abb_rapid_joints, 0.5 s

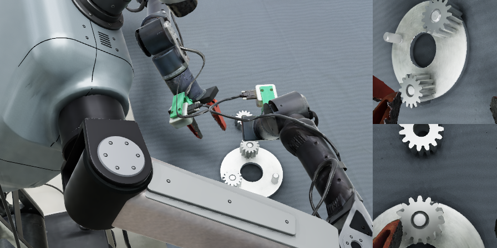R joints 17 154 -58 -33 -69 18, 345 -13 79, 9 42 -90, 98 -20 0, 57. L joints 7 142 -32 78 73 16, 243 29 86, 34 -60 -72, -74 30 -60, 57. Camera -2 -611 1049, 17 56 -81, 96 -28 0
T_ROB_R: MoveAbsJ [16.7,153.8,-58.3,-33.5,-68.6,18.2], vmax, fine, tool0;
T_ROB_R: g_MoveTo 56.7;
T_ROB_L: MoveAbsJ [7.2,142.4,-31.9,78.0,73.3,16.2], vmax, fine, tool0;
T_ROB_L: g_MoveTo 57.1;

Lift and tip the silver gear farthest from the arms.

T_ROB_R: MoveAbsJ [16.3,158.3,-60.8,-34.6,-69.7,20.0], vmax, fine, tool0;
T_ROB_R: g_MoveTo 57.6;
T_ROB_L: MoveAbsJ [12.9,142.9,-29.7,85.8,76.1,24.4], vmax, fine, tool0;
T_ROB_L: g_MoveTo 57.4;
